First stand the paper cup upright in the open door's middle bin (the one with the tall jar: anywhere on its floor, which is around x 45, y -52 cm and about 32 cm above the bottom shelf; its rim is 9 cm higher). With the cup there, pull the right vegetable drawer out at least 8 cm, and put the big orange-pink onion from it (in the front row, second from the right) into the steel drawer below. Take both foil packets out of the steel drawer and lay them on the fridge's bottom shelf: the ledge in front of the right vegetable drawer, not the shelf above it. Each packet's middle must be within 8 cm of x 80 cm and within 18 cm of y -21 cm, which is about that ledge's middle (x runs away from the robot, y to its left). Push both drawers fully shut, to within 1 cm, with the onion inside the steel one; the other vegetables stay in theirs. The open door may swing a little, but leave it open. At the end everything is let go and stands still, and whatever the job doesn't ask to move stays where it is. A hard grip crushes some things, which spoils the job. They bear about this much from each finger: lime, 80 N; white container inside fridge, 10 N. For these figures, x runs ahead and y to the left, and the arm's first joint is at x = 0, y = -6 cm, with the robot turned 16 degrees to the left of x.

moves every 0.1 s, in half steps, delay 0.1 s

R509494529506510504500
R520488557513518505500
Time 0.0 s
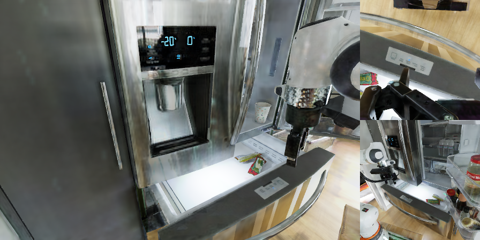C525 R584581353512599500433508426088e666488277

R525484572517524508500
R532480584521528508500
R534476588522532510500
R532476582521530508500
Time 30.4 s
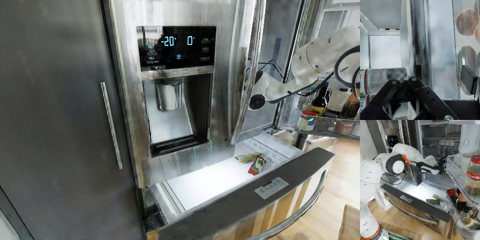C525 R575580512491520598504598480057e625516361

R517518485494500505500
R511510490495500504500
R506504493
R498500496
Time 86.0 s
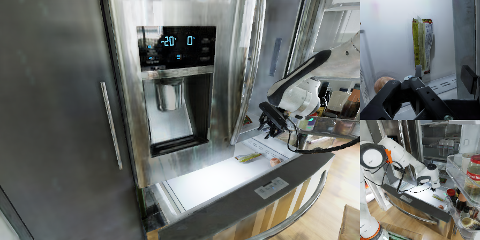C525 R610620453473591530467461586057e637495341

R506568523515496504500
R504584531512496503500
R501592539512496501500
R495592546510496502500
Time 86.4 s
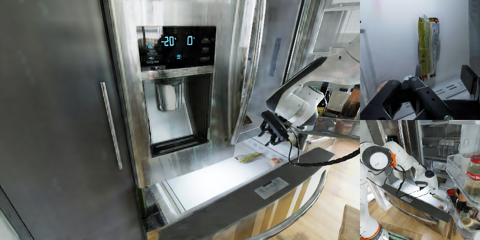C525 R611630451471589535468456584057e639498346

R495572551510496502500
R495562555511496504500
R495552555511498504500
R496548553511498504500
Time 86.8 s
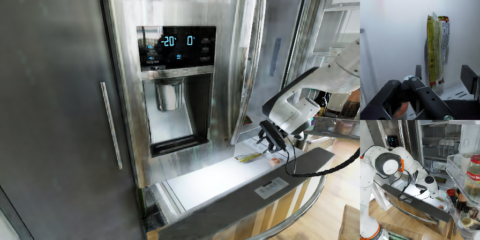C525 R610641451470588536468455583057e641504354

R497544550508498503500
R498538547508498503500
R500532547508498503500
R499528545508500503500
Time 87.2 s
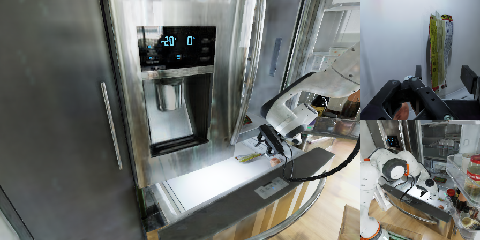C525 R610646453469587537468453582057e645509359

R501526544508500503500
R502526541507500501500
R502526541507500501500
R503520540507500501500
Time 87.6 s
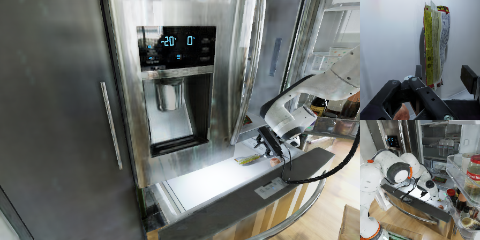C525 R609649454468587538468452582057e647512362

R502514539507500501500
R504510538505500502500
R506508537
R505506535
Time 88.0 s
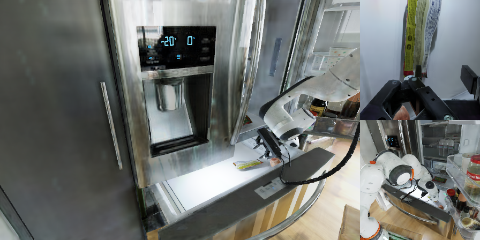C525 R609651454468586539469452582057e649514363

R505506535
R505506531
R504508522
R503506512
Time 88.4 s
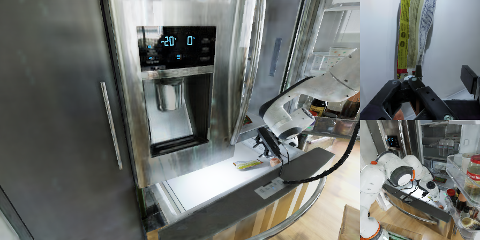C525 R609651457468586540469450581057e649515364

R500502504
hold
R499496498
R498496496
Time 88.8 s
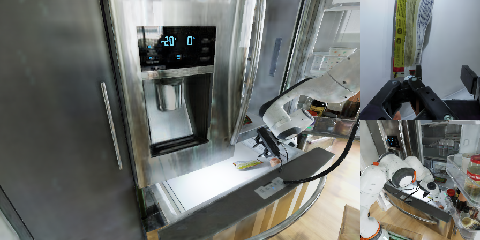C525 R609652459467585541469450581057e649517366

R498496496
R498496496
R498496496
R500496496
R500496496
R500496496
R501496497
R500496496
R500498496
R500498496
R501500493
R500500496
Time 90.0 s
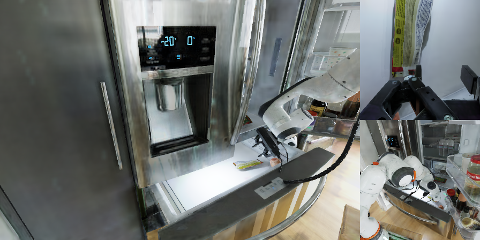C525 R609652459468585541469450580057e649517365

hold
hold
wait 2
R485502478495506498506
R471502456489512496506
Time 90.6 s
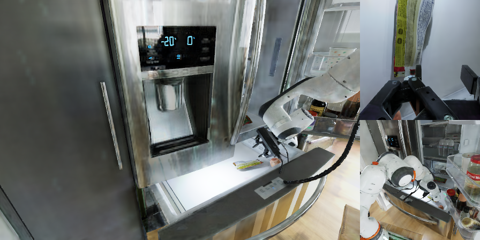C525 R610652458468586541469450581057e648516365

R455502437484514494505
R447498428481516493500
R446500432483514492500
R454504440486514493500
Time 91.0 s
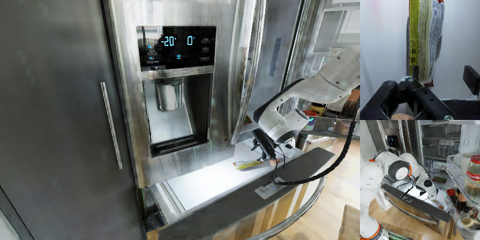C525 R604653451472589536475457587063e638513362

R471522465489508496500
R483540488495504498500
R493554508
R496564520
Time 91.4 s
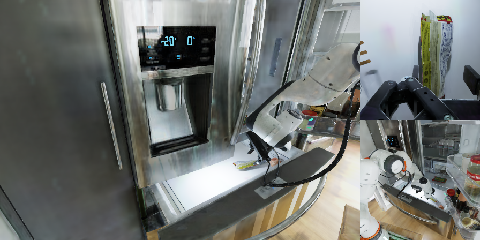C525 R598654445476591533479462590063e629511359

R491570528
R486570535
R486560535
R487554535503496497500
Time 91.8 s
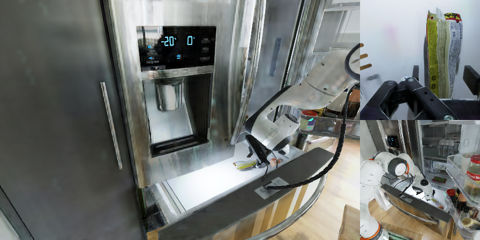C525 R597660445476592532480463591063e629516362

R488548532503494497500
R489544529505494496500
R489542525504496498500e503546530
R490540522504496498500
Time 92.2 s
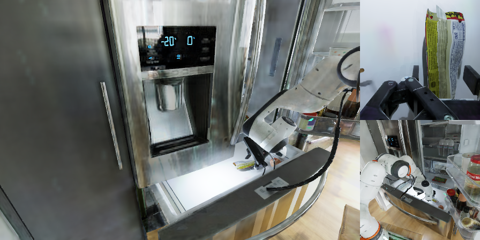C525 R596664447476592531480464591063e628520365

R492534521504496498500
R493528519505496496500
R495528518505494496483
R494530516505494496483
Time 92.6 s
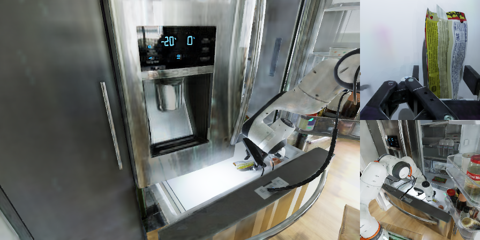C525 R596666448476592531481464591062e628521366

R496532515505494496485
R495532513505494496500
R497532512505494496500
R497530512505494496500
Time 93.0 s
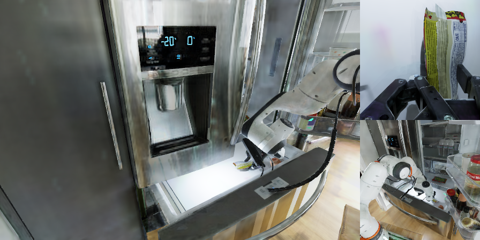C525 R596667448476592532480464591046e628522366

R497528512503494497460
R496528511504496498460
R498528510504496498460e512530521
R499534503501496497466
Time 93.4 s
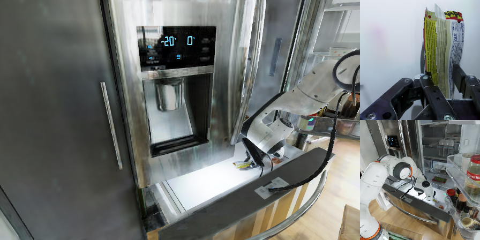C525 R595666450476591533480462590034e628522366

R501534502499496498468
R500534500499498498468
R500534500499498498468
R500534500
R500534500
R500534500
R500534500
R500534500
R500534500
R500534500
R500534500
R500534500
R500534500
R500534500
R500534500
R509498487
R519462474
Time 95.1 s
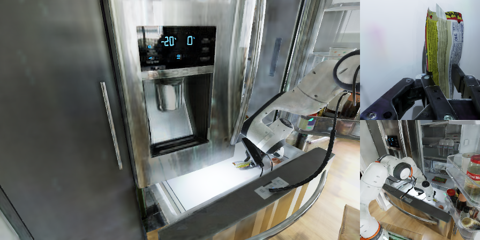C525 R595666450476591533479462590032e629522366

R529424467
R535392457499496498471
R533364467499494498478
R528346476500494500484
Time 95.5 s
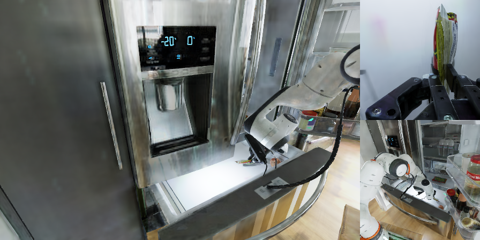C525 R599657449477591534478461589016e629515361

R526336486500494500485
R526336490498494501485
R527342492497494499485
R531346495497494499490
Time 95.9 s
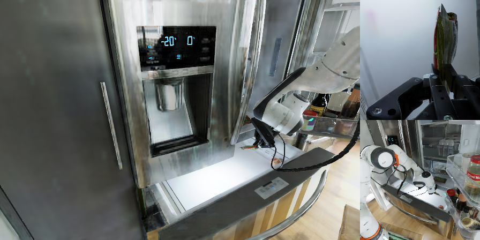C525 R604634452476590536475459588015e629501347

R529352500499494498490
R528354503499492498490
R522368519499492498490
R515380533499492498490
